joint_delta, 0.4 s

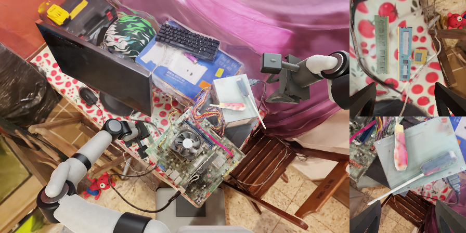R joints -91 65 -48 -105 30 48 -93, 408 -154 591, 0 42 -91, 99 -14 -6, 55. L joints -55 63 -74 -95 -38 -28 -52, 374 268 150, 0 0 -100, -50 87 0, 59. Camera 138 97 1198, 30 1 -95, 1 -100 -1

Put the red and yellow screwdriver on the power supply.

R470498476532506476481501 L500500500500500500500501
